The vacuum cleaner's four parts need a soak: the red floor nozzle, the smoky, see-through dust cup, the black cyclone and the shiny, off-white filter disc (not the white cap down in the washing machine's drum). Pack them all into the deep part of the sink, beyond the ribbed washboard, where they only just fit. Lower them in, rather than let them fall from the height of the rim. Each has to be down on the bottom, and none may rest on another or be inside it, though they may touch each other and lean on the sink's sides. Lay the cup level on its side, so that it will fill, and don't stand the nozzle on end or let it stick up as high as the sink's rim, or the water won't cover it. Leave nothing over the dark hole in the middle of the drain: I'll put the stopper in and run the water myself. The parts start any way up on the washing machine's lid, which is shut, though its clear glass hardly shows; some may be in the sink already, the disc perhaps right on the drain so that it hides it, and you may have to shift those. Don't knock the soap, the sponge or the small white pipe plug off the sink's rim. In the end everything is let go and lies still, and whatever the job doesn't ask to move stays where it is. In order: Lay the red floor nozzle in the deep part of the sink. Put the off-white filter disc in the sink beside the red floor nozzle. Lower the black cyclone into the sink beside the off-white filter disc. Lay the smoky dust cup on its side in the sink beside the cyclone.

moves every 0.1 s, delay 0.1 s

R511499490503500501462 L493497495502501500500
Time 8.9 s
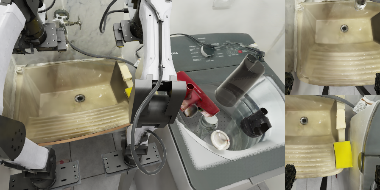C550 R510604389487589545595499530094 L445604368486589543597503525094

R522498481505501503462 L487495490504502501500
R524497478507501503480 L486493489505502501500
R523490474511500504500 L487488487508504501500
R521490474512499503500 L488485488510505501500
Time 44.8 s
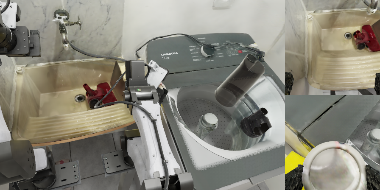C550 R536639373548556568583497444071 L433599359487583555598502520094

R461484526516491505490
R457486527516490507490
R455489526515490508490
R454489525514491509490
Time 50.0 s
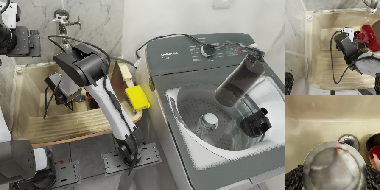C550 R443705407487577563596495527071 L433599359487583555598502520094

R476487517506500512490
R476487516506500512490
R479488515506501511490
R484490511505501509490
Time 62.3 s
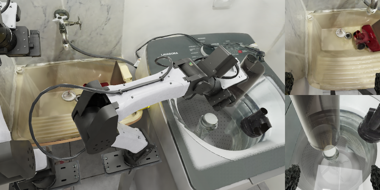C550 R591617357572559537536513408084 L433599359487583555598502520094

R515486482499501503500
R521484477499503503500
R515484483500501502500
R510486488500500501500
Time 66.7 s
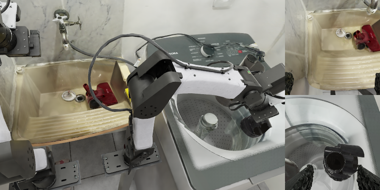C550 R626621346573564526524512404053 L433599359487583555598502520094

R511525505499502503500
R511525505499502503500
R511524506499502502500
R511522506
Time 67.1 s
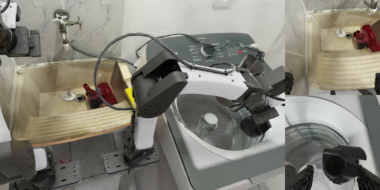C550 R627624346572565525524512404053 L433599359487583555598502520094

R509519506
R507518505
R506518504499502502500
R505518503499502502500
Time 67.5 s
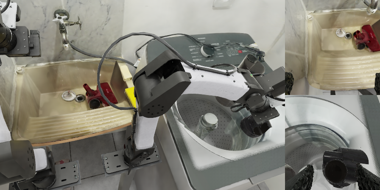C550 R629624347572564526524512404053 L433599359487583555598502520094

R505518503499502502500
R503516502499502502500
R502511501
R501504500
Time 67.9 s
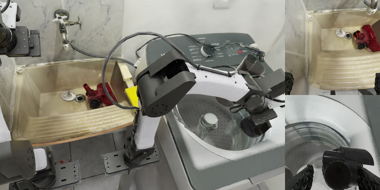C550 R630628348571566525523511403053 L433599359487583555598502520094

hold
hold
hold
hold
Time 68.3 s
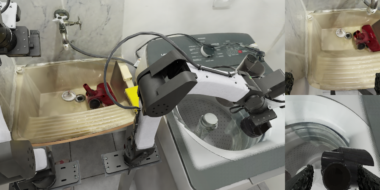C550 R630629348572565524522511403053 L433599359487583555598502520094

R499501500500500501460
R499501500500500500460
R499501500500500500466
R499501500500500500475
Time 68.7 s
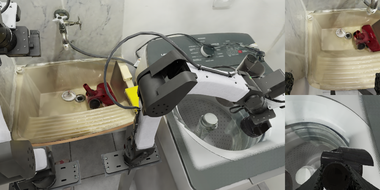C550 R630629348572565523522511403026 L433599359487583555598502520094

R499501500500500501474
R499501500500500501474
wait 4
R498488498498499501490
R497474495497498501490
R484458497494495500490
R474444498491492497490
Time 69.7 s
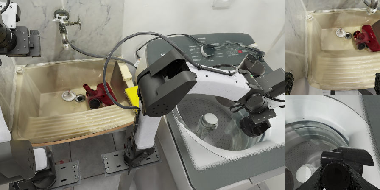C550 R629627347570567523522511403026 L433599359487583555598502520094

R458438500488488495490
R444432501487486493490
R456443500490489492490
R453447498490489492490
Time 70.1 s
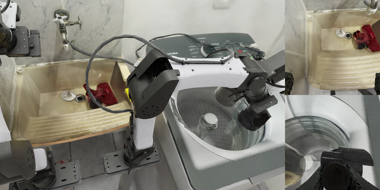C550 R619614349568569524531503405026 L433599359487583555598502520094

R449454498488488493490
R445457499488487493490
R446454499490487491490
R450455497492488490490
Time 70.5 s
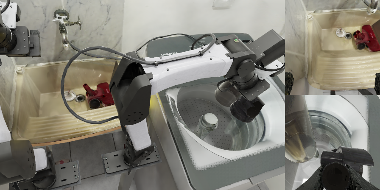C550 R605605351568569526542494409026 L433599359487583555598502520094

R464466495493492492490
R464470497494491493490
R461471498494491492490
R455468500494489490490
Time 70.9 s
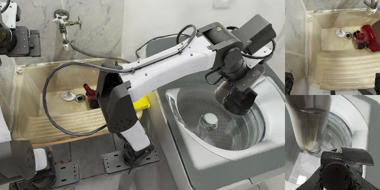C550 R594598352567568529550487415026 L433599359487583555598502520094

R464468497496491490490
R464469496497491489490
R462473498497490490490
R456476503497488490490
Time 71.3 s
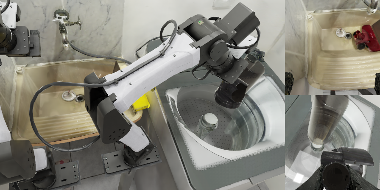C550 R583593355567566534558481421026 L433599359487583555598502520094

R453479503498486489490
R454482502499487489490
R461487499500489490490
R464497500500489492490
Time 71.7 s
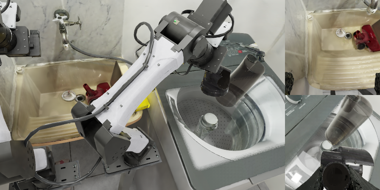C550 R567589360564561546571475434026 L433599359487583555598502520094

R467505502501490494490
R471505503502491495490
R472505504504491495490
R473506505505491495490
